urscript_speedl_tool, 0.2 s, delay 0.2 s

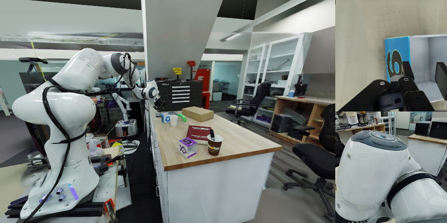R -74 317 1132, 23 90 38, 90 -35 28, 30. Camera 455, -1 28 96, 100 2 0

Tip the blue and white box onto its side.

speedl(in_tool([-0.001, 0.000, 0.002, 0.00, 0.00, 0.00]), a=5)
rq_move(168)
